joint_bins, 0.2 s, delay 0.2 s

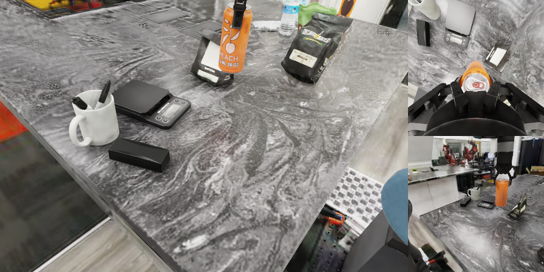R joints -208 -83 102 -109 -90 -57, 523 -126 227, 1 0 -100, 49 -87 0, 63. Camera 207 454 416, 42 -64 -65, -80 -59 6

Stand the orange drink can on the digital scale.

143 144 112 128 128 147 69
